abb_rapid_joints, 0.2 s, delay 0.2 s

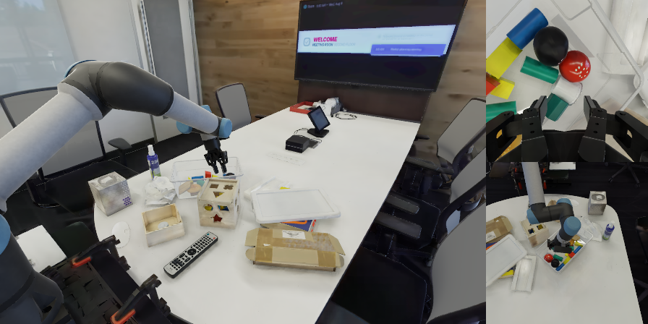R joints -168 -27 58 -115 -110 11, 763 208 109, -3 -35 -94, 3 -94 35, 46. Camera 65 -487 651, 70 55 -46, 62 -79 -1
MoveAbsJ [-168.5,-26.6,57.6,-114.6,-109.6,11.3], vmax, fine, tool0;
g_MoveTo 46.0;

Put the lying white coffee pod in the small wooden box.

MoveAbsJ [-168.5,-26.5,57.5,-114.7,-109.6,11.3], vmax, fine, tool0;
g_MoveTo 65.1;
